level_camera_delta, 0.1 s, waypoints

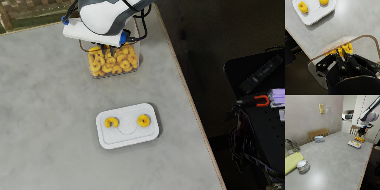R -96 741 509, 1 100 -9, -96 4 26, 21. Camera 819, 0 90 44, 100 0 0

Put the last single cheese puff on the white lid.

R499509499501499501499
